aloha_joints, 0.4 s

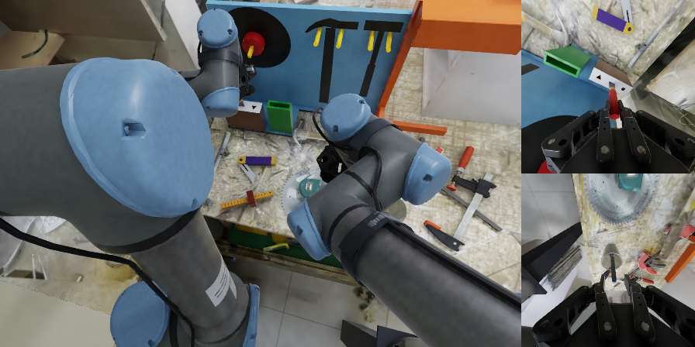R joints -41 -90 -128 -70 75 -39, 366 -151 628, 0 -41 -91, 100 0 0, 40. L joints -78 -110 -114 -27 96 163, 617 286 624, 29 17 -94, -49 87 0, 19. Camera 97 -13 1296, 35 22 -91, 23 -96 -14
[-1.356, -1.920, -1.995, -0.467, 1.667, 2.847, 0.22, -0.718, -1.569, -2.233, -1.230, 1.305, -0.684, 0.46]

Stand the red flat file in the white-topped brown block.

[-1.356, -1.921, -1.995, -0.467, 1.667, 2.847, 0.04, -0.719, -1.574, -2.230, -1.233, 1.306, -0.687, 0.45]
